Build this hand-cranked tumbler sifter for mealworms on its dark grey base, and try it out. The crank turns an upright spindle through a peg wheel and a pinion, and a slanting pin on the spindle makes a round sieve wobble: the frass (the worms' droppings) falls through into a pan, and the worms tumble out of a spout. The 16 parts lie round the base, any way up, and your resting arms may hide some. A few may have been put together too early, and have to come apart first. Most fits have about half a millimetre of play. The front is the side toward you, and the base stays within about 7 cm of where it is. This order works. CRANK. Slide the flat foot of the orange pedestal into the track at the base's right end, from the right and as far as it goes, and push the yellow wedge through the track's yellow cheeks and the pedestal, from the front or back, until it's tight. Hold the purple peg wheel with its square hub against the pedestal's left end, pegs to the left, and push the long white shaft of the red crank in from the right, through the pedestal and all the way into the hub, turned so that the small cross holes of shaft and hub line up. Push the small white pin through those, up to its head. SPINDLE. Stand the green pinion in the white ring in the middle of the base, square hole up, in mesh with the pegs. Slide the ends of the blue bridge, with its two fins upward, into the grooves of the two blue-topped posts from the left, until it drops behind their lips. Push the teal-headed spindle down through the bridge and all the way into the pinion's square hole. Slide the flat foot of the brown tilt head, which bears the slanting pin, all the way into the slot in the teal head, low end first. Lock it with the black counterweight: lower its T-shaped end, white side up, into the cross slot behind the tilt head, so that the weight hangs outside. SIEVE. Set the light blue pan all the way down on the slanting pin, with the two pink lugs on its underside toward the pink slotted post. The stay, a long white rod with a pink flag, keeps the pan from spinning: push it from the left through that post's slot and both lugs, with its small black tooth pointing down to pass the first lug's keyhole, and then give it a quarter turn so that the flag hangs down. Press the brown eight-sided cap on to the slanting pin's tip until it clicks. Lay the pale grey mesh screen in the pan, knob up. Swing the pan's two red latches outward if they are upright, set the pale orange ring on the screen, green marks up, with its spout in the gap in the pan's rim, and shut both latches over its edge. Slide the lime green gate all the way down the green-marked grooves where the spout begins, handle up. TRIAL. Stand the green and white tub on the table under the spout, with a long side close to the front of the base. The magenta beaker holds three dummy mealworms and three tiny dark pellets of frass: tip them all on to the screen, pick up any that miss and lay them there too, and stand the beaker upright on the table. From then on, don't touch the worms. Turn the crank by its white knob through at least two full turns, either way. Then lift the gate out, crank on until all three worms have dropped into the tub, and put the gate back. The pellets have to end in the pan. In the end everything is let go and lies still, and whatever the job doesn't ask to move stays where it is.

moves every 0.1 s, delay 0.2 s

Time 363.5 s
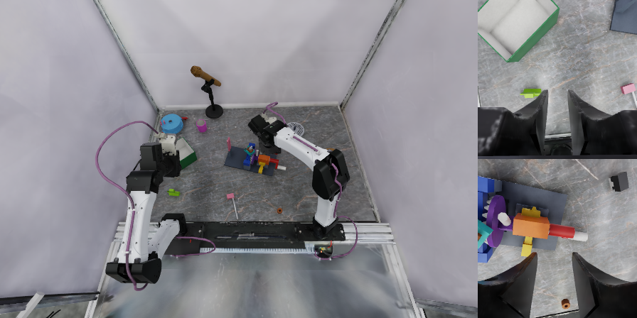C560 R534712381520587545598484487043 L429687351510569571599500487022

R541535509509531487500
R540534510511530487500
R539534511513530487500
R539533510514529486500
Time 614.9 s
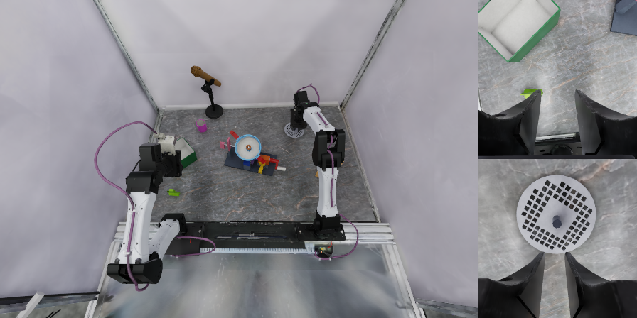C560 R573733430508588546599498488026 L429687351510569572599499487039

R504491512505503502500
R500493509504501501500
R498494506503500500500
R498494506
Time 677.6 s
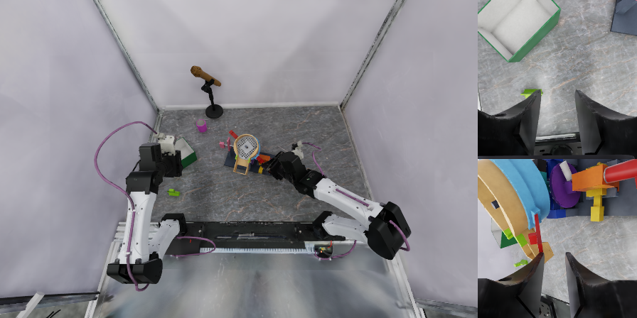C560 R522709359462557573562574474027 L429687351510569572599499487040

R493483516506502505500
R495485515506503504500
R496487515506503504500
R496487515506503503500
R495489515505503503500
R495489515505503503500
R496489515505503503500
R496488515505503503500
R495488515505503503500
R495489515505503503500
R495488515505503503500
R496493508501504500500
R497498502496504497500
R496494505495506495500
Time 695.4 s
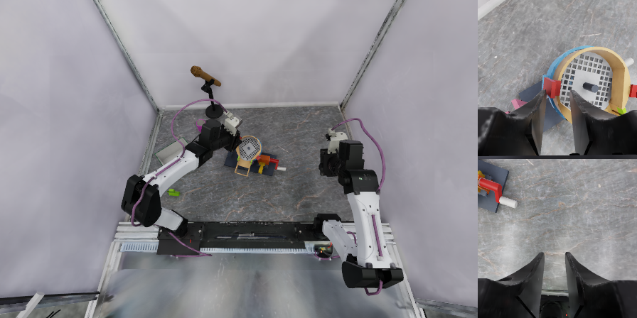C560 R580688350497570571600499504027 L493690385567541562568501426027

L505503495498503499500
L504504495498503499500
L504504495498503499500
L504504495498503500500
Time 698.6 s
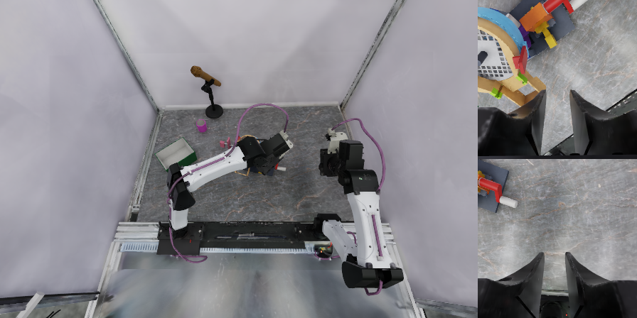C560 R580688350497570571600499504027 L518693351528585544563519425027

L489491527515492511500
L487491528514492509500
L485491530514492507500
L484491532513492506500
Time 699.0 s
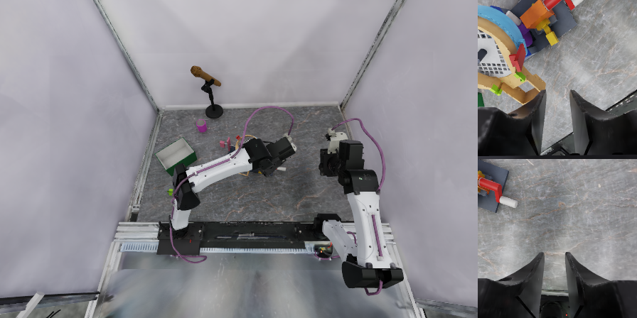C560 R580688350497570571600499504027 L519693349523586546562524425027

L485490533513492506500
L485490532513493506500
L485490532513493506500
L485490532513493506500
L487491530513494505500
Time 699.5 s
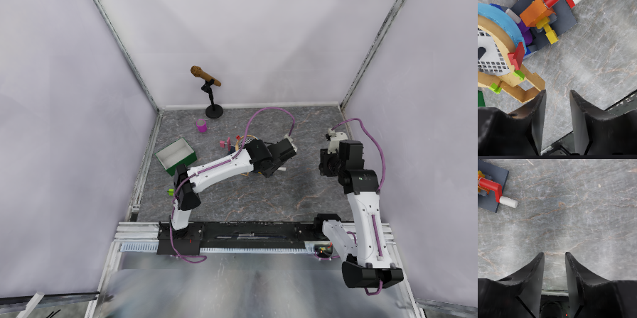C560 R580688350497570571600499504027 L519693349522586547562525426027

L488491527512494505500
L490493522510495504500
L494494515508497503500
L497496509506498502500
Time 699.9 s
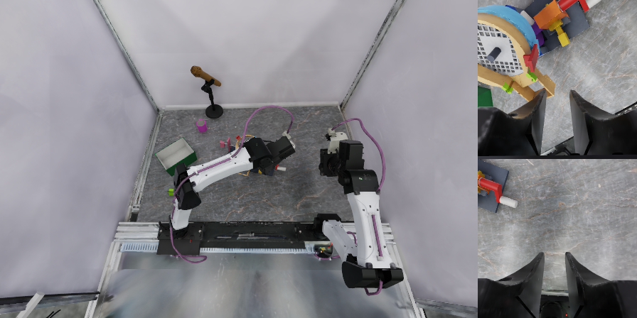C560 R580688350497570571600499504027 L517692354518583552564530429027

L499497505504499501500
L501498502
L502499500
L502500499
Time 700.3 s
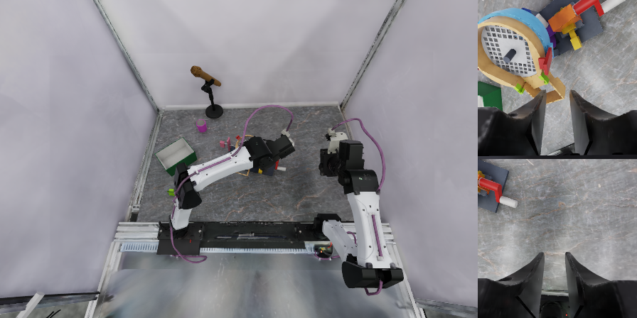C560 R580688350497570571600499504027 L515691357514581557564536433027

L502500498
L502501499
L501501498
hold
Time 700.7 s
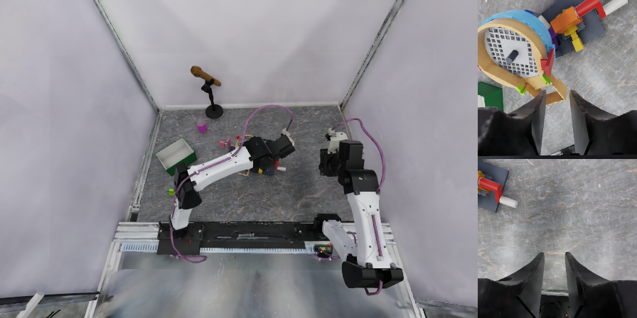C560 R580688350497570571600499504027 L515691357514580558565537433027

hold
L497502504497502497500
L493503508495503495500
L491507512492504492500
L487507514490504490500
L493506511492504490500
L501504506495505491500
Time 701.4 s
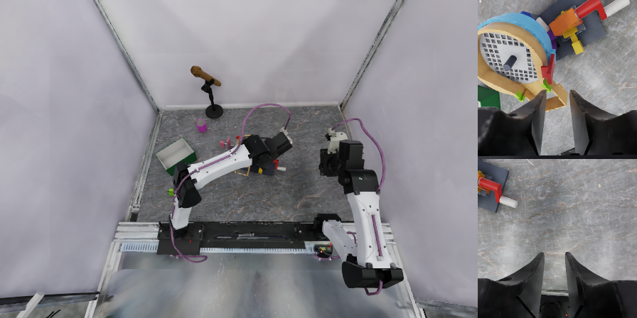C560 R580688350497570571600499504027 L514694361516582555565533432027

L506506501497505493500
L506507498497505496500
L504506498498504497500
L503506499498503497500
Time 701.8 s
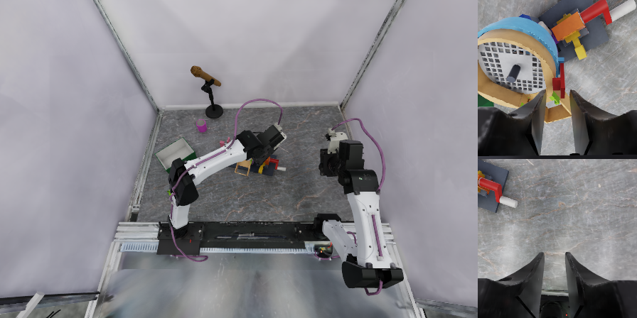C560 R580688350497570571600499504027 L513697365521584551566526430027

L502508500498502498500
L500503498499501498500
L500498497499500498500
L499498497
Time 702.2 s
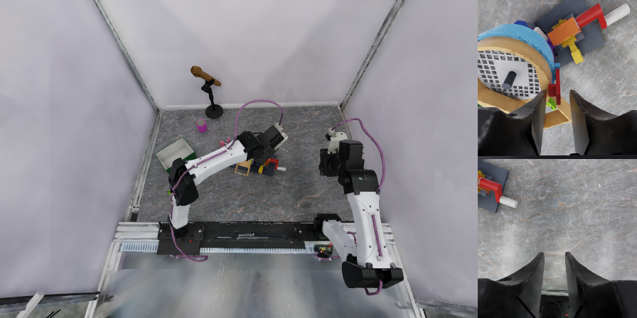C560 R580688350497570571600499504027 L514698366523583551566525429027

L498498496
L498499496
L498498496
L498499496
L498499496
L498499497
L498499497
L498499497
L498498497
L497498498
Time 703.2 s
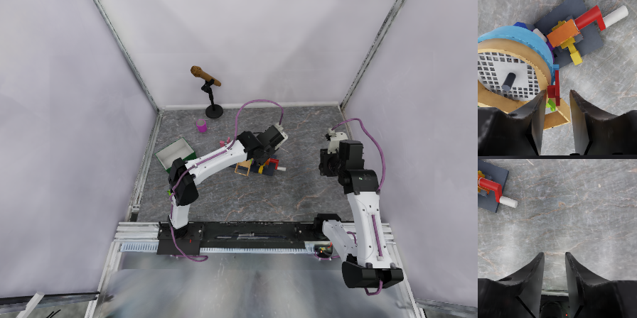C560 R580688350497570571600499504027 L515698366524583551566524429027

L497498498
L498498499
L498498499
hold
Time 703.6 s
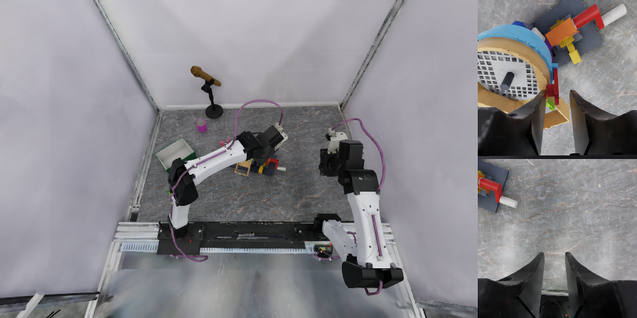C560 R580688350497570571600499504027 L515698365525583550566524428027

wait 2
L497495503500500499500
L494490504499501497500
L492490507498502496500
L491491509497503495500
L495495507497504497500
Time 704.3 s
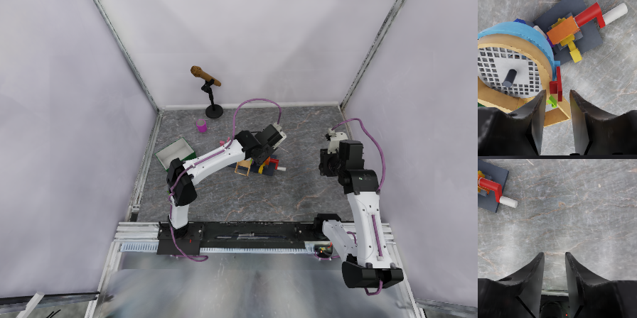C560 R580688350497570571600499504027 L513697366525583549567522429027

L497500505498504499500
L498501505499504501500
L497501505500503501500
L497503506501503502500
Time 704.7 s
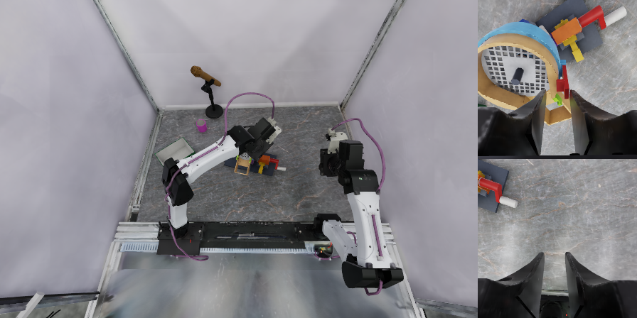C560 R580688350497570571600499504027 L511694368530583546568516428027

L498506506501502503500
L499507506501502503500
L499507506501502503500
L499507506501502503500
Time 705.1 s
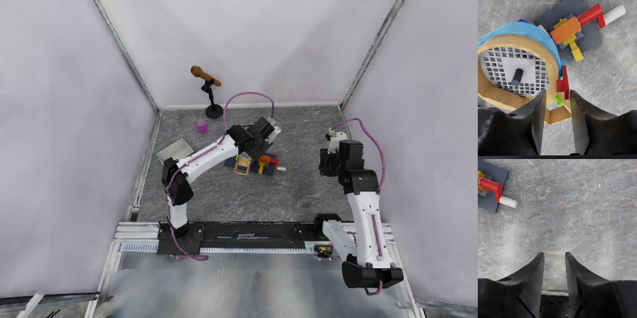C560 R580688350497570571600499504027 L511695368530584545567515427027

L499507506501501503500
L499507506501501503500
L499507506501501503500
L499506506501501503500
L500506505
L500506504
L500506504
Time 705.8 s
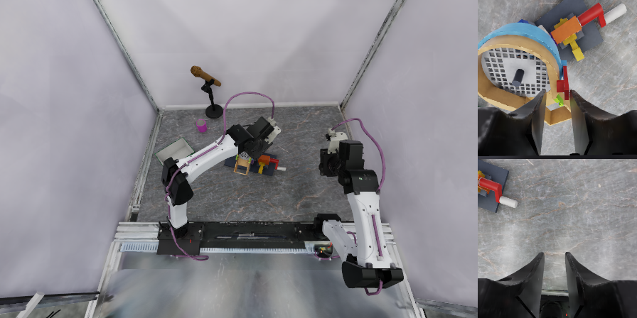C560 R580688350497570571600499504027 L510695368531584545566515426027

L500506504
L500504503
L500502503
hold
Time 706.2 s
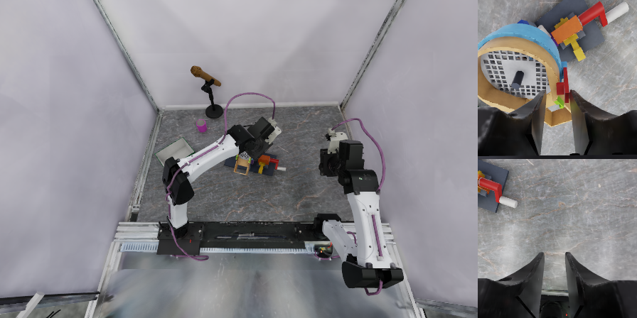C560 R580688350497570571600499504027 L510696369530585544565517425027

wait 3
L497499502
L494498502500500501500
L492497504
L490496505
L491496504
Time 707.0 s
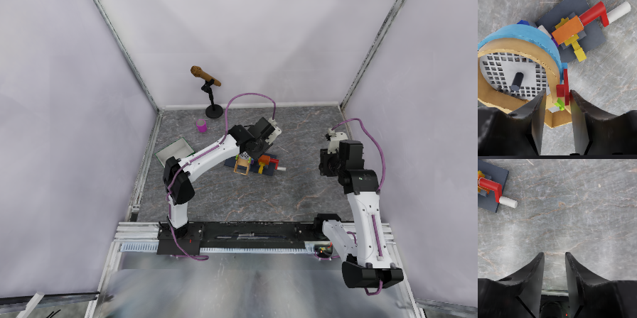C560 R580688350497570571600499504027 L510696369529585545565517426027

L490494504
L490492504
L491492504
L491490505
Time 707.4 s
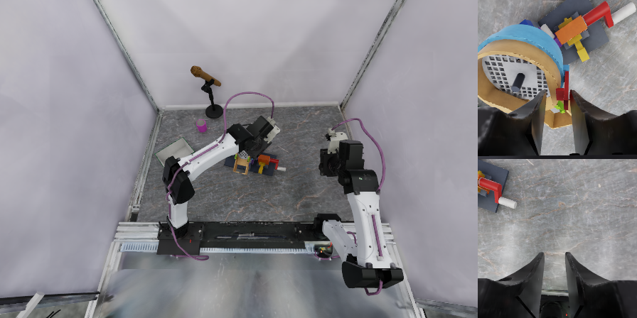C560 R580688350497570571600499504027 L509696370529585544565516426027

L490488506501501500500
L490487506
L491492505
L492495504
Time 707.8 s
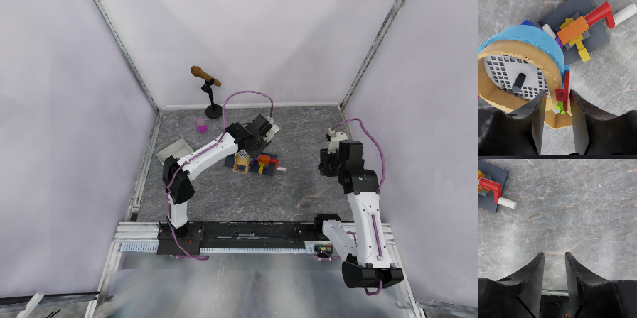C560 R580688350497570571600499504027 L509696371530585544565516426027

L492495503
L492495503
L492495503
L492495503
L492495503
L492496503
L492495503
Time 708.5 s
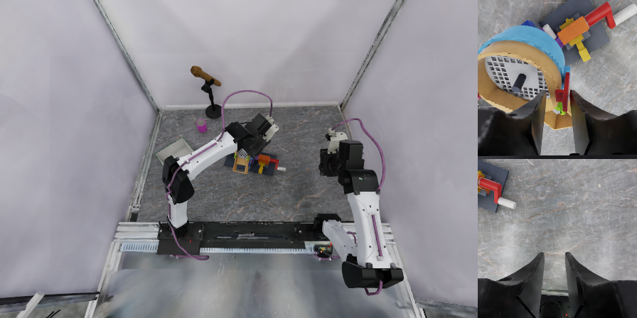C560 R580688350497570571600499504027 L509696371530585543565515425027

L492496502
L494496503
L495496504501500500500
L493495505
L490493507
L490493507
L488492508
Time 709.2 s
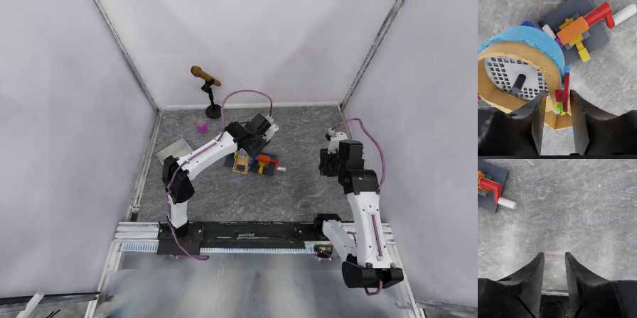C560 R580688350497570571600499504027 L509696371531585543565514425027

L485490509
L485490509503499501500
L483489510503499502500
L481488511503499502500
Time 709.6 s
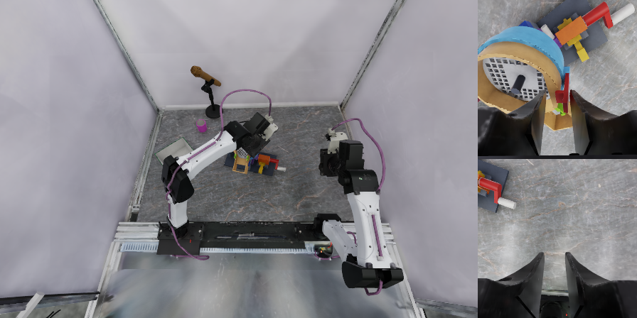C560 R580688350497570571600499504027 L508696372532585541564512424027

L482489510503499503500
L482490509504499503500
L483491508504499504500
L484493507504499504500
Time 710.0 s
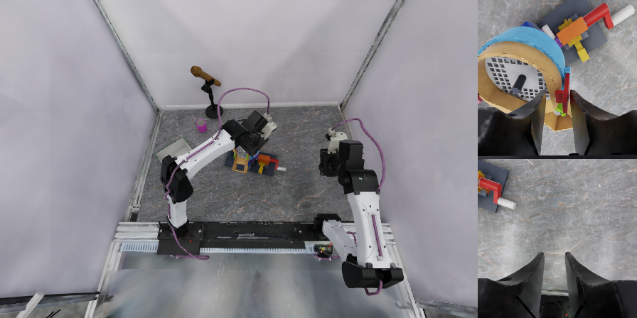C560 R580688350497570571600499504027 L508695373534585540564510424027

L484493507503499504500
L484493507503498504500
L484493506503498504500
L484493506503498504500
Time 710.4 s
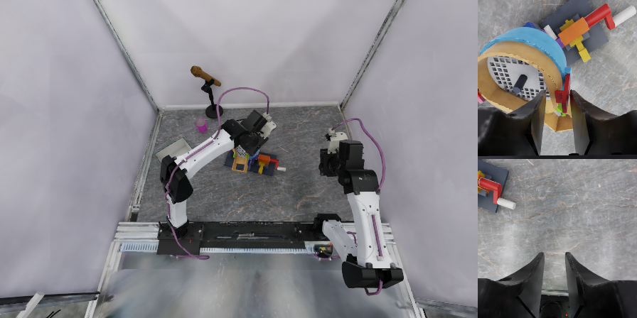C560 R580688350497570571600499504027 L507695373534585540564511424027

L484493506503498504500
L484493506503498504500
L484494506503498504500
L487495506502499503500
L490496505502499502500
L493496504501500501500
L494497503501500500500
L492496505
L489495507
L488495507
L486494508
L484493509502499502500
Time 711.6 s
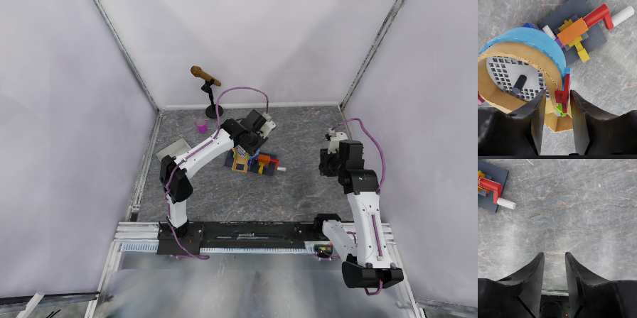C560 R580688350497570571600499504027 L507695373535585539564509424027

L484493509503499503500
L482492510503499503500
L479491511503499504500
L479491512503499504500
